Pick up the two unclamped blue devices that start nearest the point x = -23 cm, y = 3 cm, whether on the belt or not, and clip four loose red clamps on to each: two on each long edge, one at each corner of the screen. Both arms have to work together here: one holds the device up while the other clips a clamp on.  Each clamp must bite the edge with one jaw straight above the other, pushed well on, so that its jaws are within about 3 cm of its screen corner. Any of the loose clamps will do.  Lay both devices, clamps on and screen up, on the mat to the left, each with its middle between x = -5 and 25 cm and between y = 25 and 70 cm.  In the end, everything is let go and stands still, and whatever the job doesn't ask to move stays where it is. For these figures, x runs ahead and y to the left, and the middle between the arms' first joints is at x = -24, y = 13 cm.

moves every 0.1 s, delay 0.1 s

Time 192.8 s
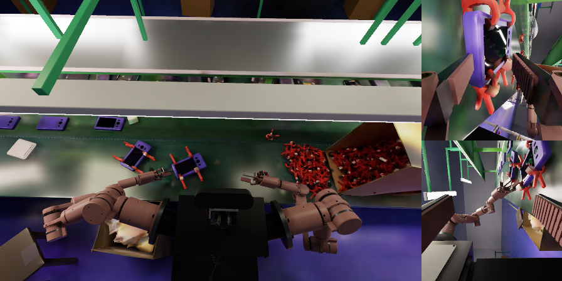C561 R541768343403501522501600500080e618766260 L440792358582540542536408518054e334722284

L484457475500500500526
L485464474500500501508
L489479482
L494491489
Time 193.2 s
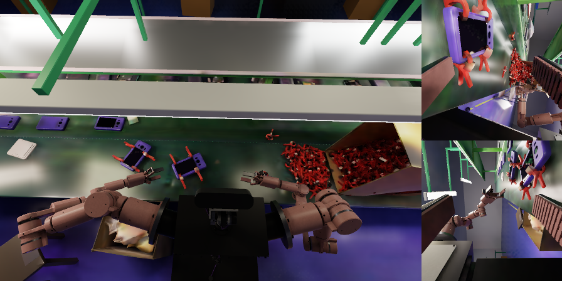C561 R541768343403501522501600500080e618766260 L434776350582539542535408518080e331706275

L498496496
hold
hold
hold
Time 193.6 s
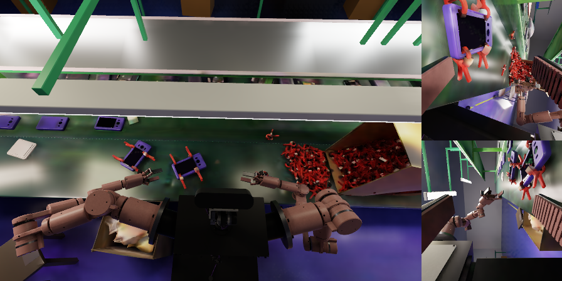C561 R541768343403501522501600500080e618766260 L433775349581540542536408518080e331702274

hold
hold
hold
hold
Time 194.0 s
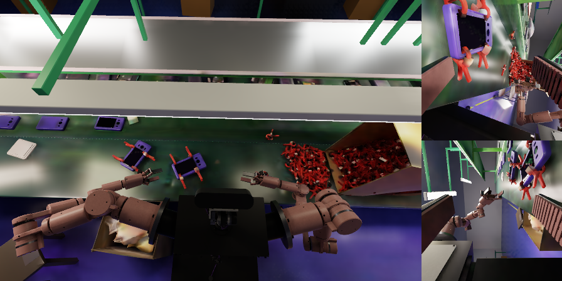C561 R541768343403501522501600500080e618766260 L433775349581540542536408518080e331702274

hold
hold
hold
hold
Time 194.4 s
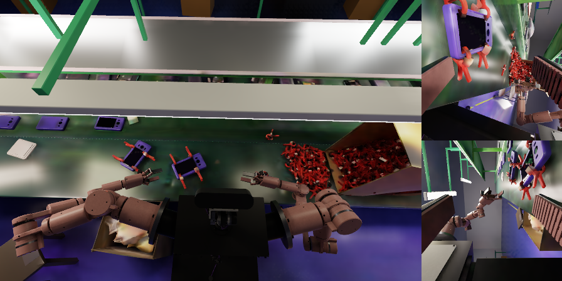C561 R541768343403501522501600500080e618766260 L433775349581540542536408518080e331702274

hold
hold
hold
hold
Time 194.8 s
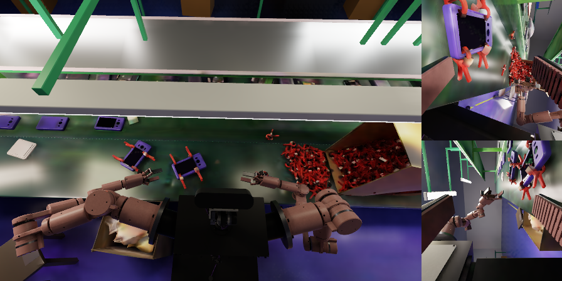C561 R541768343403501522501600500080e618766260 L433775349581540542536408518080e331702274

done
